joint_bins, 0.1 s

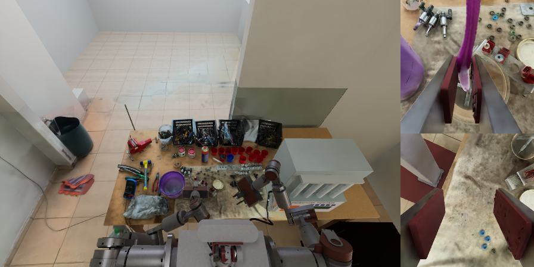R joints 139 -76 -112 -101 69 123 -57, 347 -153 200, -10 45 -89, 92 39 10, 40. L joints -99 -102 163 -111 36 108 -57, 453 96 149, 65 0 -76, 0 -100 0, 10. Camera -76 77 1323, 64 0 -77, 1 -100 1

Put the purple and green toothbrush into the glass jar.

128 128 128 128 128 128 128 118 132 125 123 130 132 123 133 0
